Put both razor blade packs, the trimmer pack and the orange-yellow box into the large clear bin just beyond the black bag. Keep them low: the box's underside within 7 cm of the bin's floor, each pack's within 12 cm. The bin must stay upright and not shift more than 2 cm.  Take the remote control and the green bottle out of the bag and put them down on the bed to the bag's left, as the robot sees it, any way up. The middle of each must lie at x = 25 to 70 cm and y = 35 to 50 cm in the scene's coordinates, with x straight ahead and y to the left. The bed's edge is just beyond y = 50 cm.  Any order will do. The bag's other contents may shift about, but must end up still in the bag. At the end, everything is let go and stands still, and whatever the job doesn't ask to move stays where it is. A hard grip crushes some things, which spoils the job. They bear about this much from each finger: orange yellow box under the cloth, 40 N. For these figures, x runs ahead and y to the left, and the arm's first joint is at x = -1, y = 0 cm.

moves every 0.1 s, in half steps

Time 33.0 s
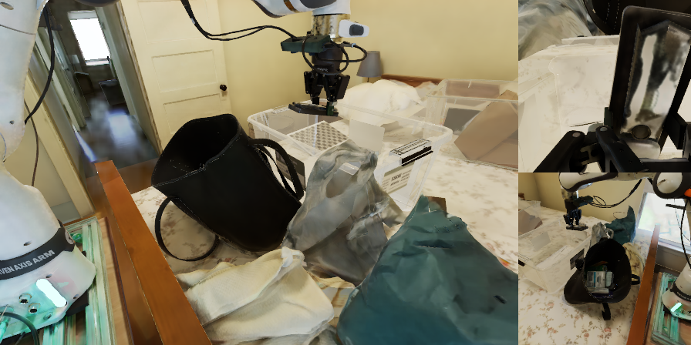C530 R543554421499600497448502585050e443477360

R592646578504502495490
R582652562504502495490
R574652553504502495490
R565656545504500495490
R557660540504500495490
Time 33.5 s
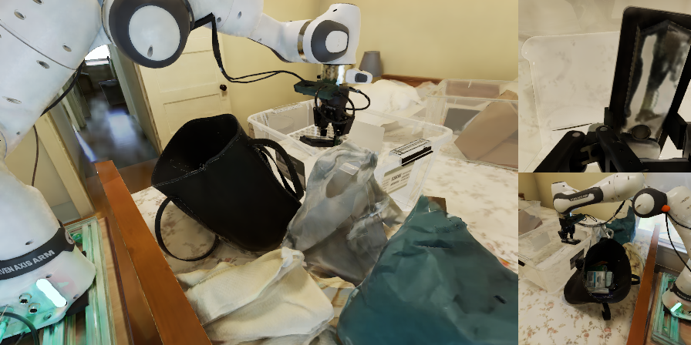C530 R551582429499600497448502586050e454496368

R550664533505500492490
R545668529505500492490
R539658521505500492490
R534648517503500493490
R530628515503500493490
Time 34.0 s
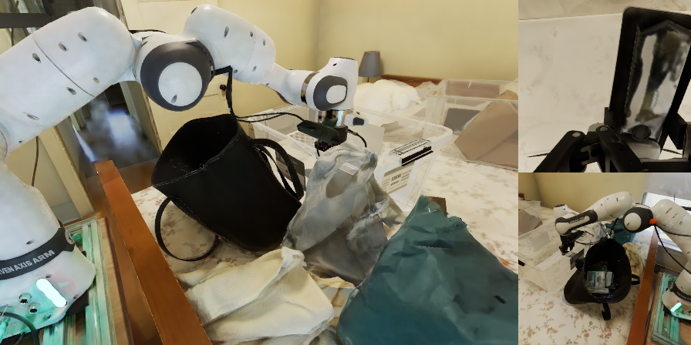C530 R554611432499600497448501586050e458513371

R527612514503500493490
R527592514505500492490
R526576512505500492490
R525556510503500493490
R522542510503500493490
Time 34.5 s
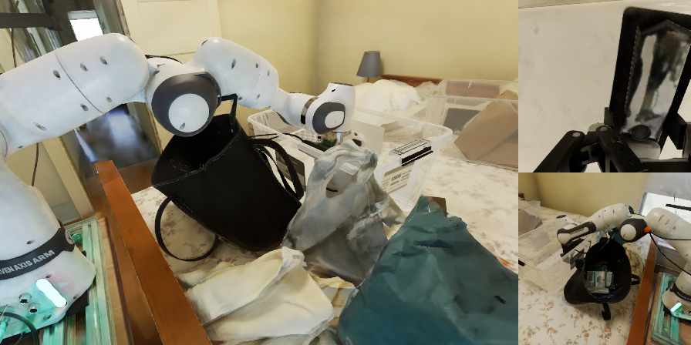C530 R555625432499600498449501586050e460524373

R522528510502500492490e496542512
R520518509503500493490
R519514512503500493524
R516512514504500495524
R514512512505500497524
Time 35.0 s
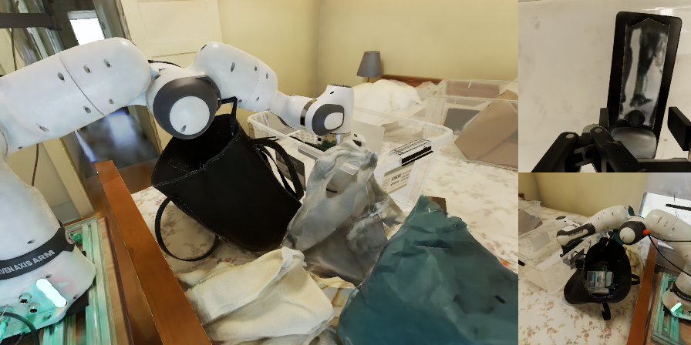C530 R556626432501600497449503586063e459527374

R513514511505500497517
R510516508505500497507
R509514506
R505508504
hold
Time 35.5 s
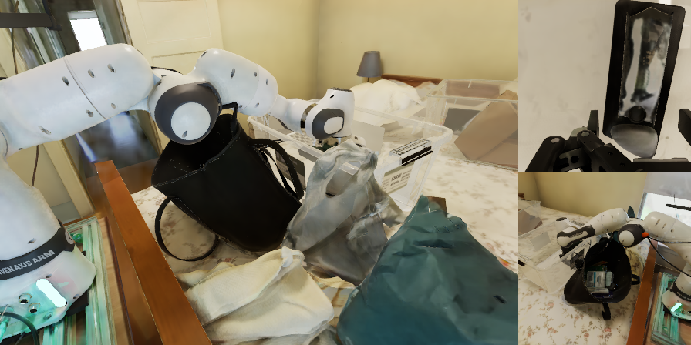C530 R557629433502600499450502586075e459529374

hold
R500496500
hold
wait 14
R499496498
R499496498
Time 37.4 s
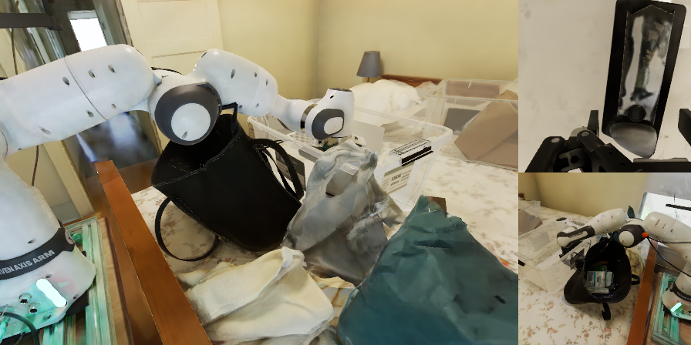C530 R557629434502600499449502586075e459529374

R499496498
R499496498
hold
hold
hold
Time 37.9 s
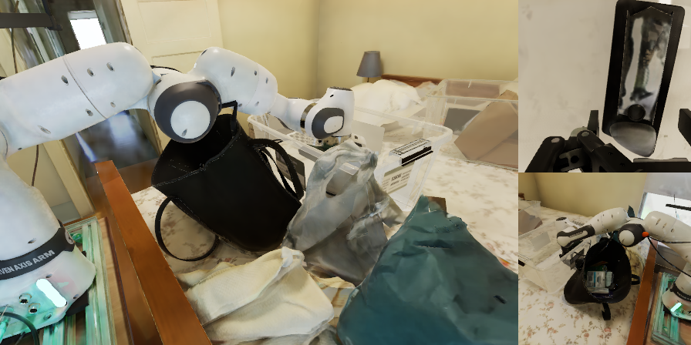C530 R557628433502600499449502586075e459528374

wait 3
R499486498499500503500
R497472499
R491434494497504507500
R484400489495508510500
R473366479492512514500
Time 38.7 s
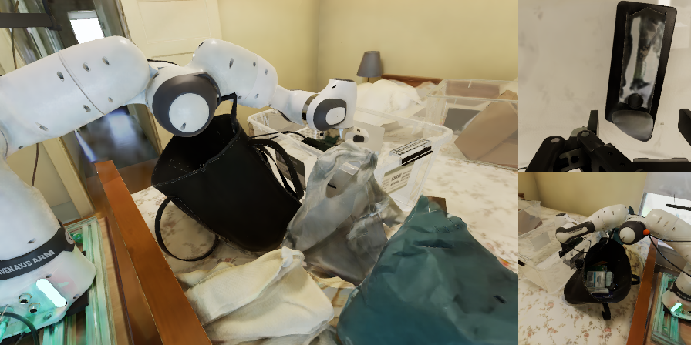C530 R558619433501600499450502586075e459523374

R464344472492516514500
R454334463494522513500
R443330453495526510500
R432332438496530509500
R421336428496532509500
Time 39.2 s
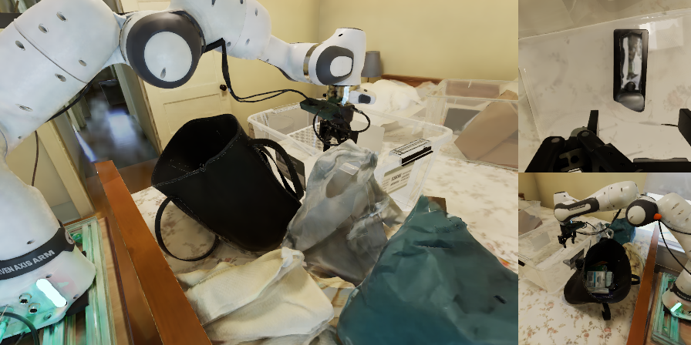C530 R555588428498600499461501592075e455501369

R414346412496536509505
R408354404496538509505
R406370391496540509500
R403382383497542511500
R400404371497546511500
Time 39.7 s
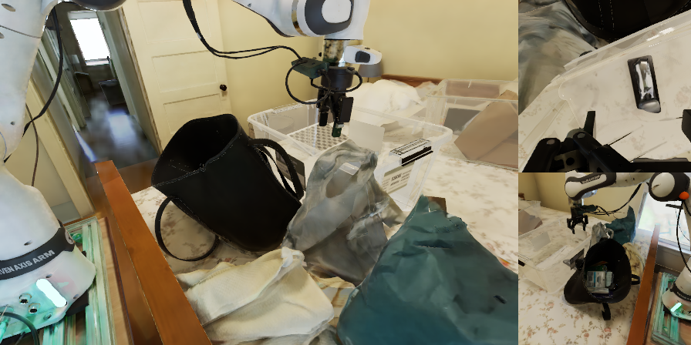C530 R544561410495600500483500599080e442475358

R401420364497550511500
R399446358498552513500
R398466356498554513500
R398498359499554514500
R400522367500554512500
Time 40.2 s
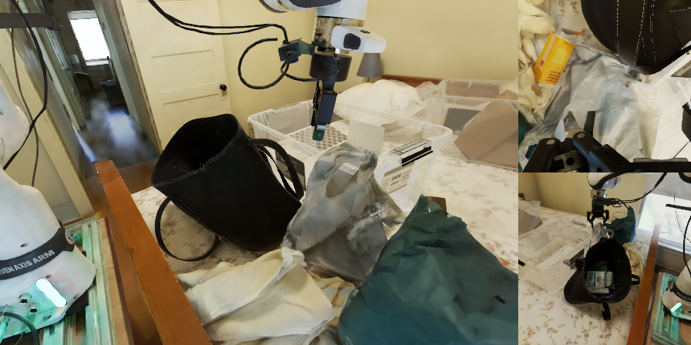C530 R529554381488599502516500599080e427460346

R407556381503554510500
R413580396506552506500
R419606416507548503500
R425622431507544500500
R433636452506538499500
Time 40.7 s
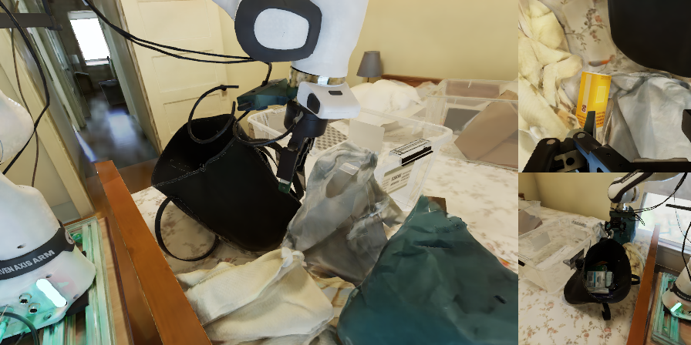C530 R513572359485598511546497589080e418455339

R443644467504534500500
R460636480500526500500
R478630490497520502500
R497610499494514501500
R512598504492508502500
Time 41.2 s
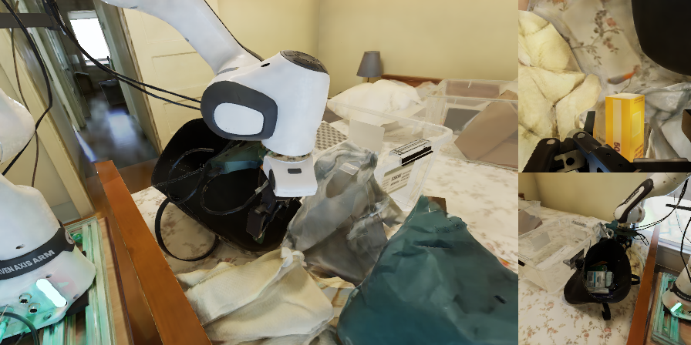C530 R502597353486598514559497581080e421456338

R521572508492504502500
R526552512494502501500
R529530517
R532516518e529518520
R532508518
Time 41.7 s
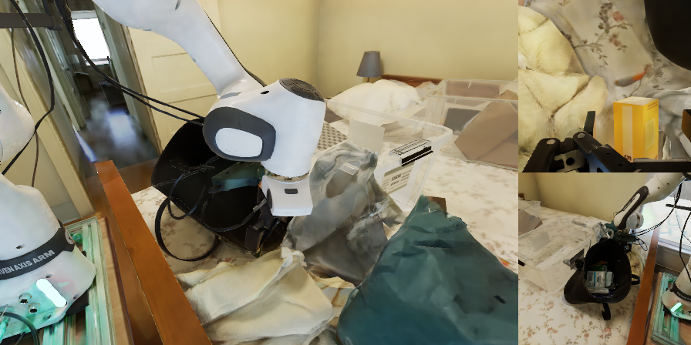C530 R501604352485598512560500580080e426459339

R532506518
R532506518
R533506515
R531506512
R524506509
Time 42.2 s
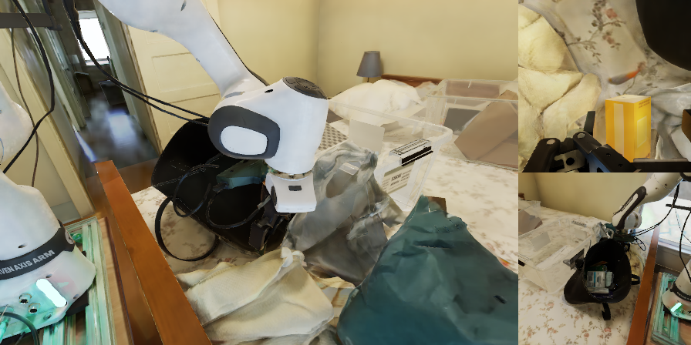C530 R504605354485598511560500580080e427460341

R516504504
R507502500
hold
R496496500
R494494501
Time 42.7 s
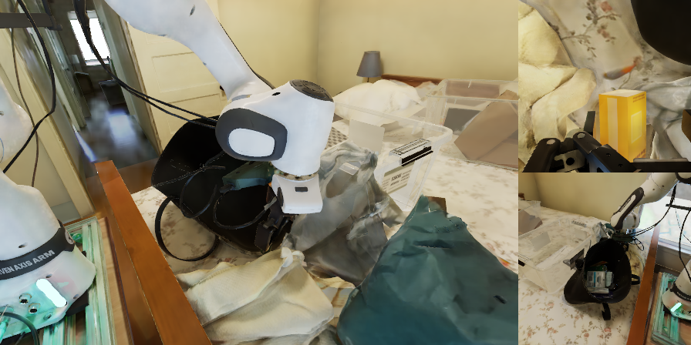C530 R506606354486598511560500580080e430461341

R494494501
R494494501
R494494501
R494494501
R494494501
R496494500
R496494500
R497494499
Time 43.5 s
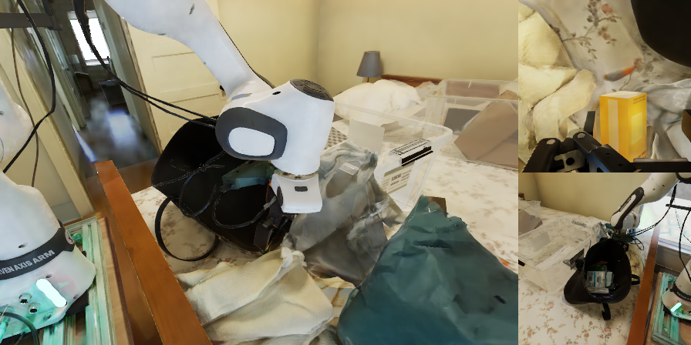C530 R506605355485598511560500580080e429461341

R497496499
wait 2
R496502498
R496502498
R497516499
R497530499496502500500
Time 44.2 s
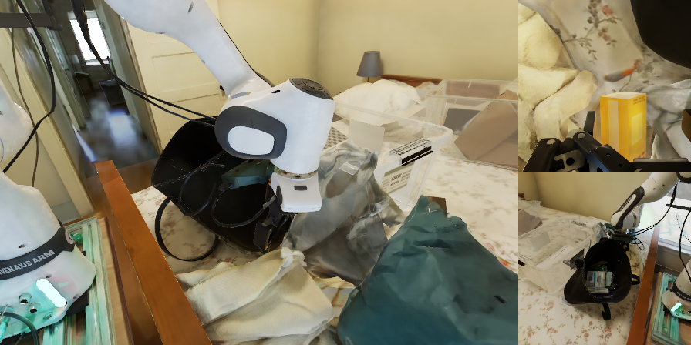C530 R505605355485598511560500580080e429461341

R501556497
R507582496493500500500
R513594494495498499500
R516598492
R519586493499496498500
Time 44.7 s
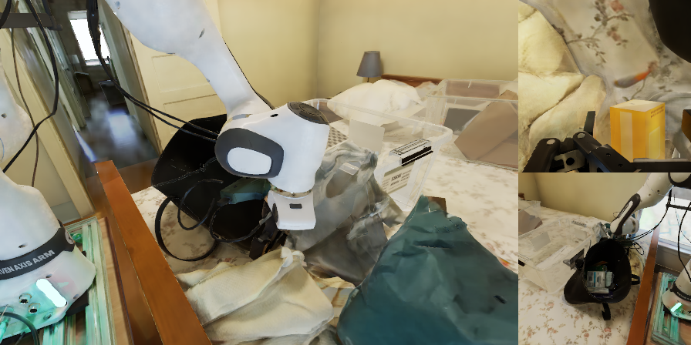C530 R502615353482598508560504580080e435464343

R523574495
R525564499505496497500
R523564495505494497500
R519562493504494495500
R518556496504496495500
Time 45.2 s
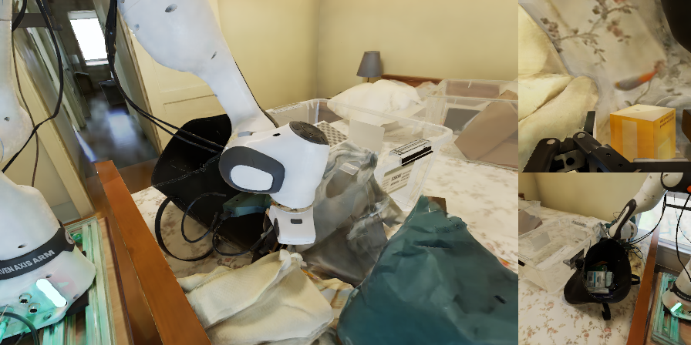C530 R502623353482598508560504580080e440468344

R518544499504496495500
R521534499504496495500
R522528498502494496490
R522526498502494496490
R522526498502494496460
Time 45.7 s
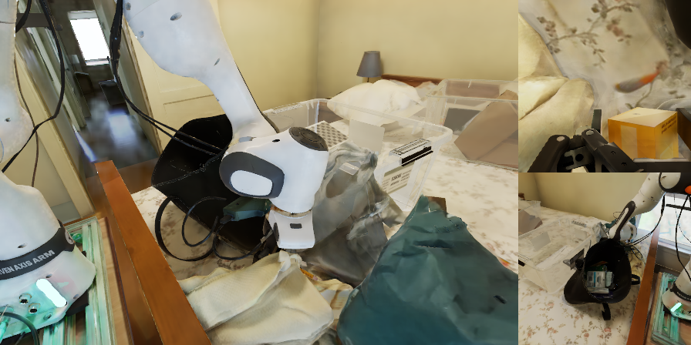C530 R502625353481598509560504580067e441470344

R522524498502496496460
R519522500502496496460
R514518501502498496460
R513518502502498496460
R513518502501498497460
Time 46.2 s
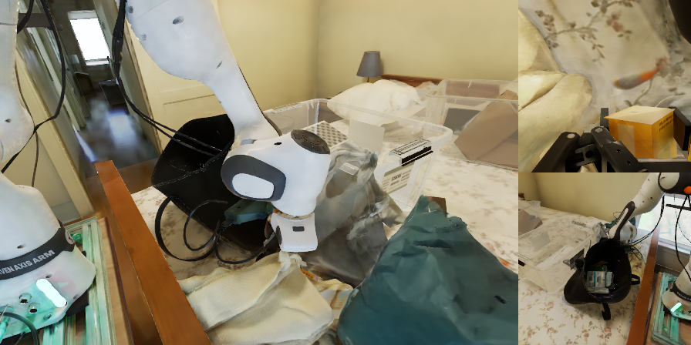C530 R503625353482598510559503581057e442470343

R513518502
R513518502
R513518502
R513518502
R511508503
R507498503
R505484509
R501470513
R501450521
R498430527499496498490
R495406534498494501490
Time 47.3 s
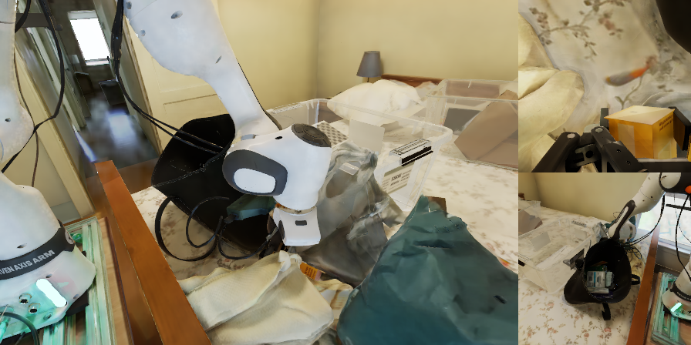C530 R505622355484598510558501582057e440469343

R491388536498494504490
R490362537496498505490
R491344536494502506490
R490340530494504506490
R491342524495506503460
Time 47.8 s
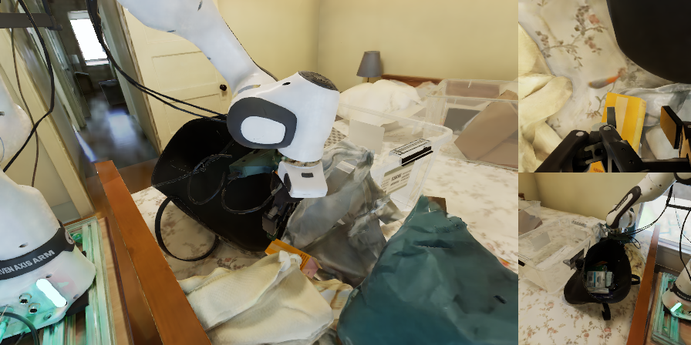C530 R507601363483598510556501583041e430461343

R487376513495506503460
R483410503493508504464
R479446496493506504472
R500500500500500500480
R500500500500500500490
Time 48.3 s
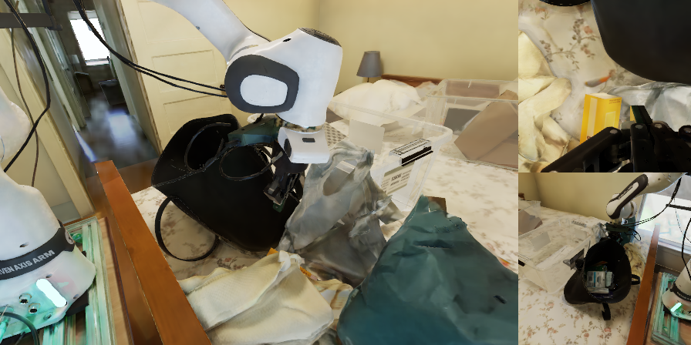C530 R508589365484598511557500582001e422457342

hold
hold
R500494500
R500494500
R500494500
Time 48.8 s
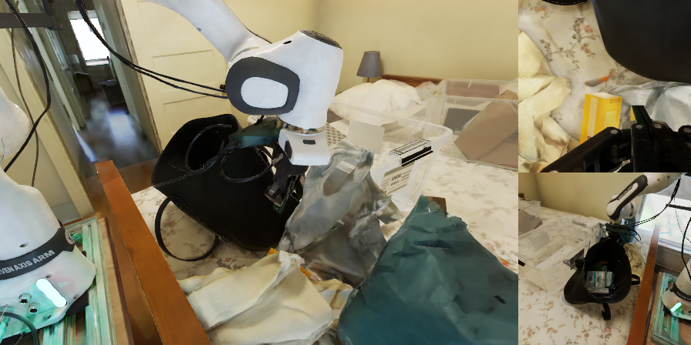C530 R509589365484598511557500582000e423457342

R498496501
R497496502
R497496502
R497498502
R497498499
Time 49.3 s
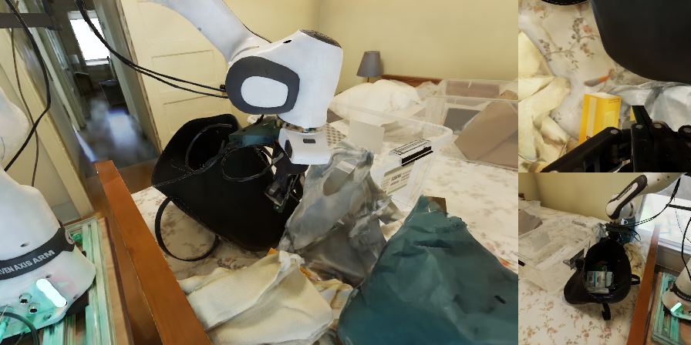C530 R509589365484598511557500582000e423457342

R497498499
R497498499
R497498499
R497498499
R498506492502502499540
R495514484503504501540
R495534468504506500540
R492554456506510499540
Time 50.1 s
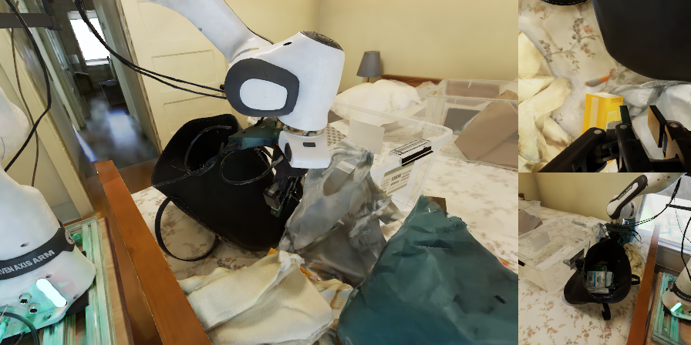C530 R508590363484598513559499581027e423457342

R494574452503510498540
R494588452501510497540
R495596465495508496536
R495598477491506496526
R496596486487504498517
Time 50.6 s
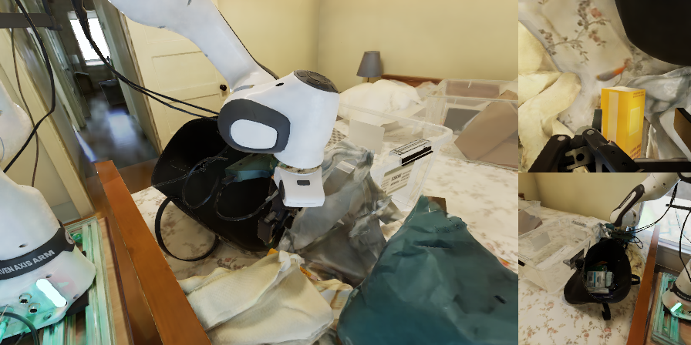C530 R507604356486598513563499578072e429461342

R497594490486504499508
R499590494488502500500
R499586494488502500500
R500580493491502501500
R501576495491502501500
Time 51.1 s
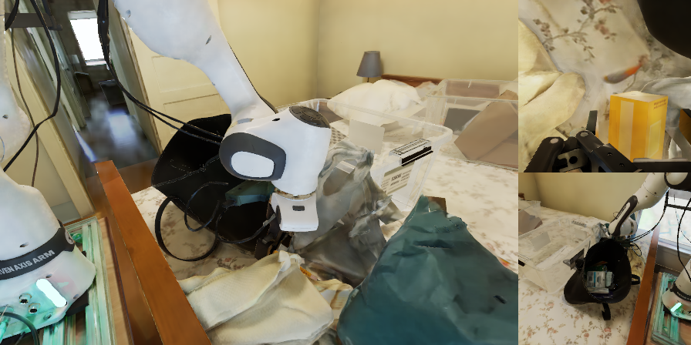C530 R505617354485598509563503578076e437466345

R503566498493502500500
R507558503
R509544506
R510536508
R508526509
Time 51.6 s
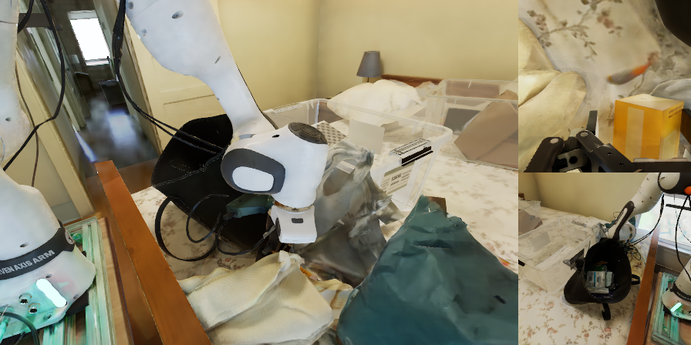C530 R505624354485599506562505578076e441470346

R507522508
R504520507
R507518508
R507518508
R507518508
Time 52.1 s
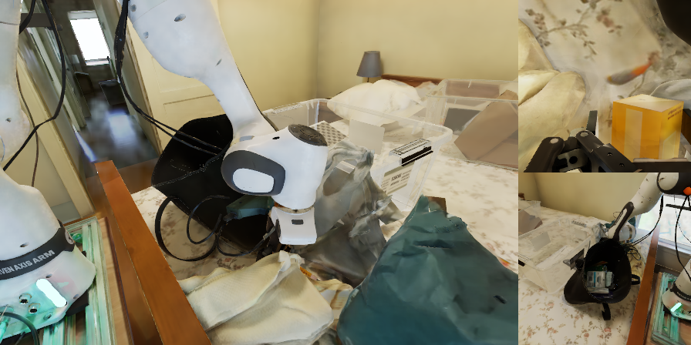C530 R505625354485599506562505578076e441470346

R504516507
R505510504
R503504501
hold
R502496496
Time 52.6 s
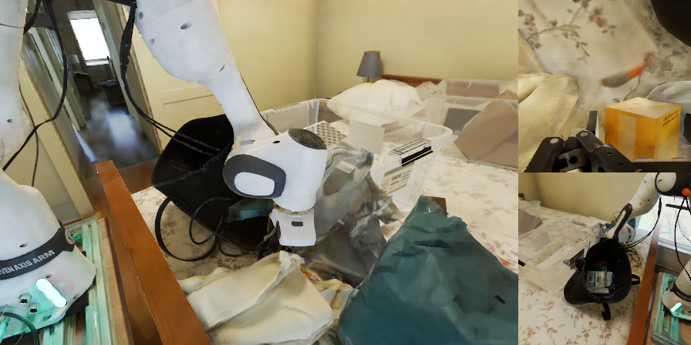C530 R506627355485599506564505577076e443472347

R501496497
hold
hold
R497498499
hold
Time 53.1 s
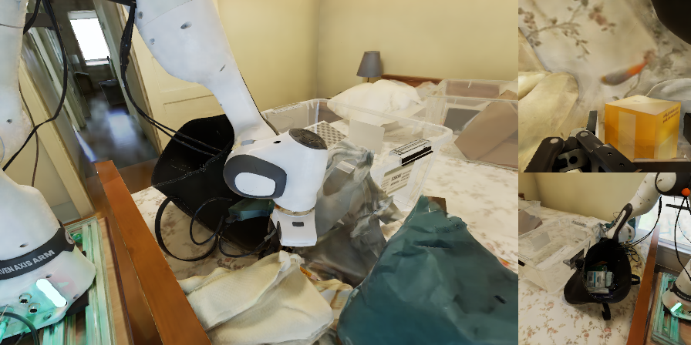C530 R506627355485599506564505577076e443472346

hold
hold
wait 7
R499498503501500502492
R501500506501500502492
R501500506501500502460
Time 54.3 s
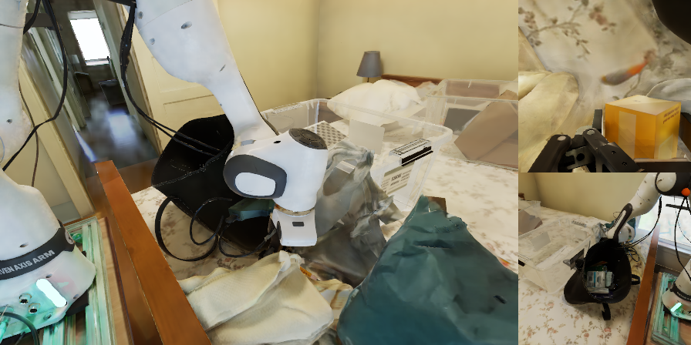C530 R506627355485599506563505577066e443472346

R501500506500500500460
R500500504500500500460
R500502504501500502460
R500502504501500502460
R500502504501500502460
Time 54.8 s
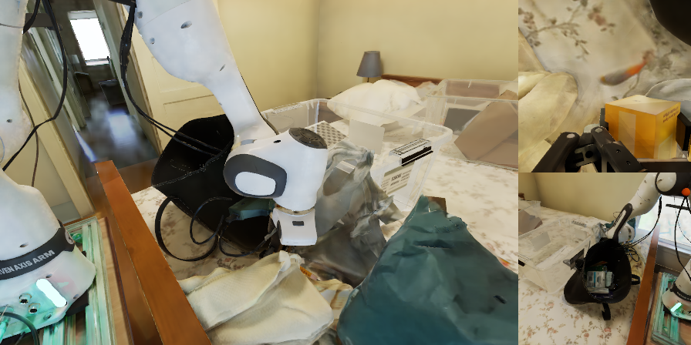C530 R506627355485599506563505577057e443471346

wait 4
R501492502
R501482502
R502468503
R500454504
R500442507
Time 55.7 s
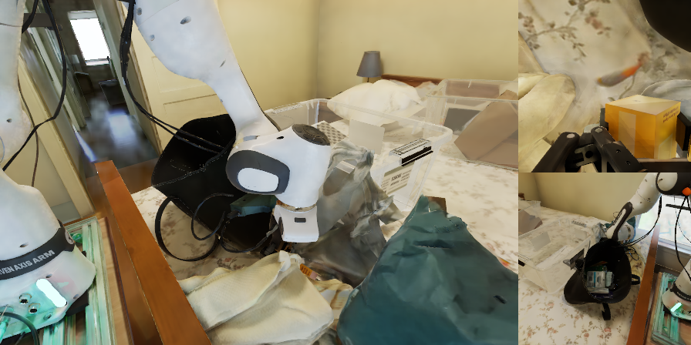C530 R507624356484599507564505577057e442471346

R498434508
R495424515498498497490
R493416519
R490404522
R487392524
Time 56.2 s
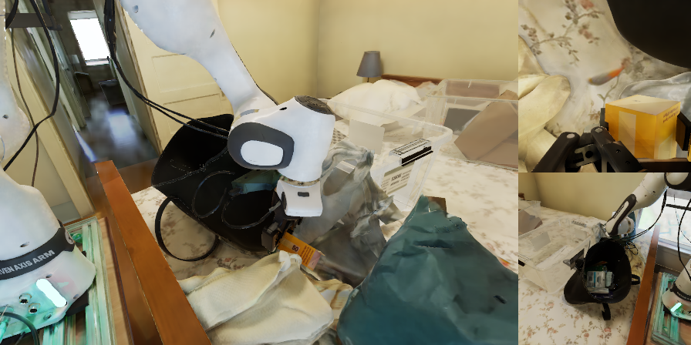C530 R509612360485599507563504577057e435465345

R489384521
R490380518
R495384515
R498388513
R501412509500502500490
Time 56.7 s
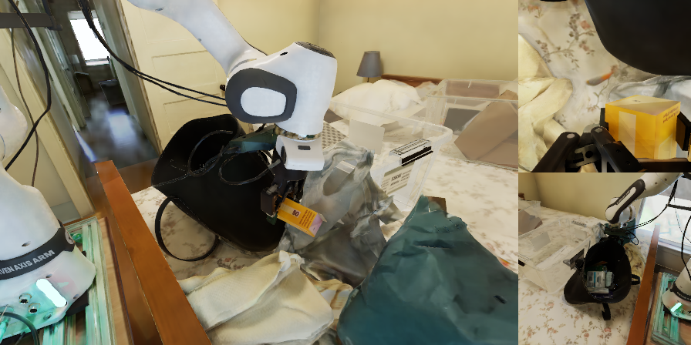C530 R509592365485599507563504577057e424458344

R500434504
R498462501
R496482498
R496492498
R496494498
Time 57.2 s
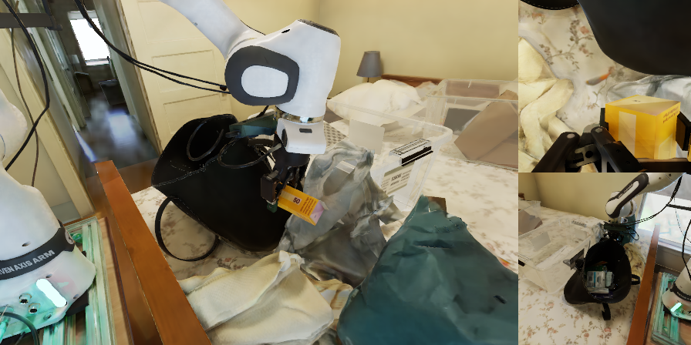C530 R509586366485599508564504577057e421456343

R496494498
R496494498
R496494498
R497494499
R497496499
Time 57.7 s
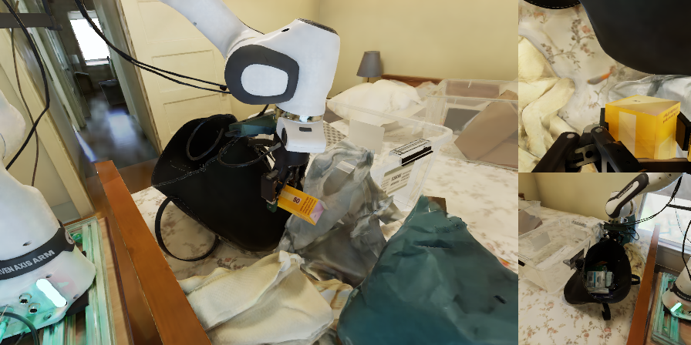C530 R509586365485599507564504577057e421456343

hold
hold
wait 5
R500488500500502500490
R503474501499504498490
R513436506498510497490
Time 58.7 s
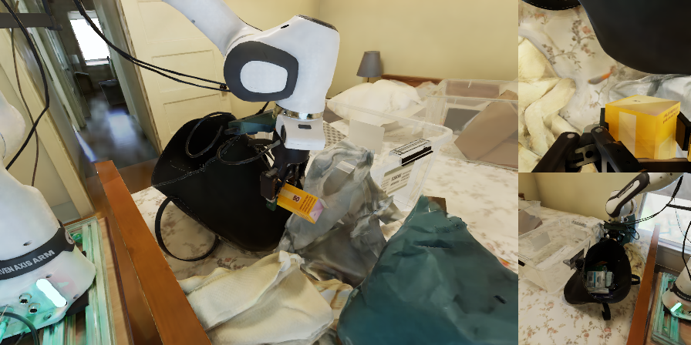C530 R509584365485599507565505576057e419456343

R521402511498514497490
R538366528496516498490
R552346543495516496490
R568348566495516496490
R578362581493514497490
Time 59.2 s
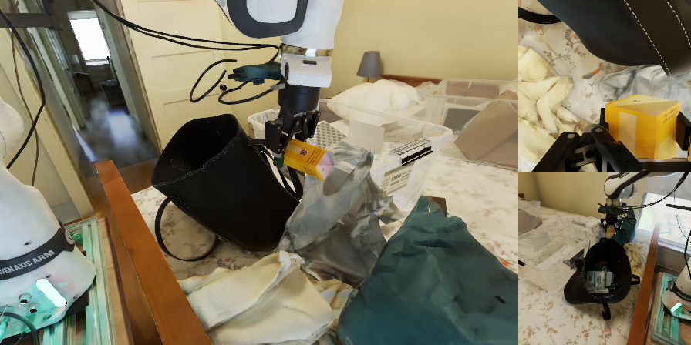C530 R515559371489599506572504569057e413453341

R588396594495510499490
R596428601494508501490
R610472608495506503490
R620506612496506505490
R628548619497504507490
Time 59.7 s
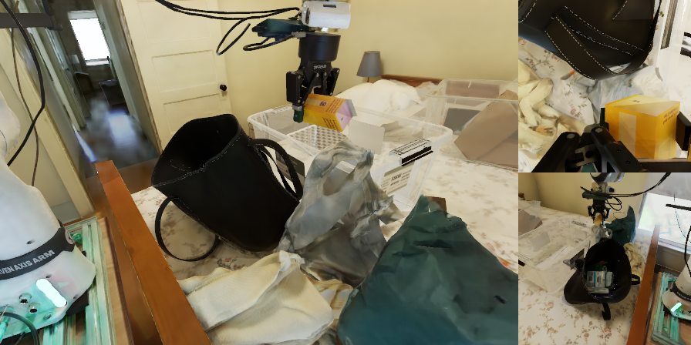C530 R528545388491600503576505565057e422458348

R634576624501506509490
R631608624502506508490
R628630621503506510490
R615650608504506507490
R603662596506506506490
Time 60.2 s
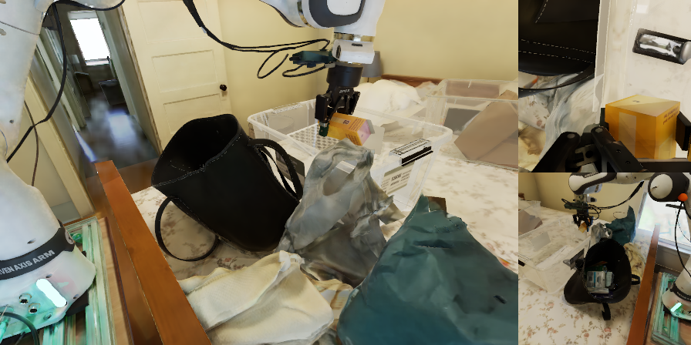C530 R546563405488599501578509562057e444478360

R589672581507506503490
R580676570508506502490
R572680561509506499490
R568682554511506495490
R559672546511504495490
